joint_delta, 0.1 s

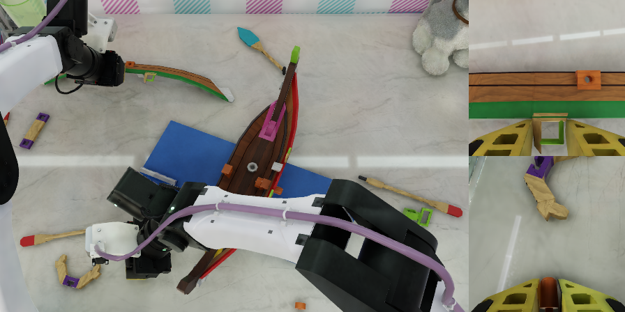R joints 64 131 91 -23 -25 -30, 165 198 16, -21 56 -80, 97 21 -10, 12. L joints -2 128 99 -30 3 4, 548 286 55, 49 -6 -87, -12 -99 0, 23. Camera 12 2 714, 46 3 -89, 1 -100 -2

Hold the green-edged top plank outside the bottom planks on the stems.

R493482459587502469488 L500500500500500500477
